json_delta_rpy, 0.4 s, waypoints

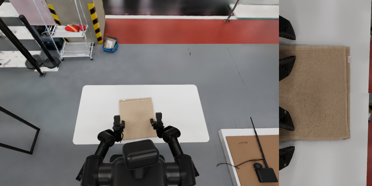R 459 -160 22, 67 6 -74, 7 -100 -1, 36. L 436 161 23, 67 5 -74, 8 -100 1, 37. Camera -29 19 1353, 50 -3 -87, -1 -100 3

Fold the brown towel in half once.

{"right": {"position": {"x": -1.0, "y": -0.3, "z": -4.1}, "rotation": {"roll": -0.7, "pitch": -0.2, "yaw": -0.3}, "grip": 0.00}, "left": {"position": {"x": -1.3, "y": 1.3, "z": -4.8}, "rotation": {"roll": 0.2, "pitch": 0.1, "yaw": -0.1}, "grip": 0.00}}
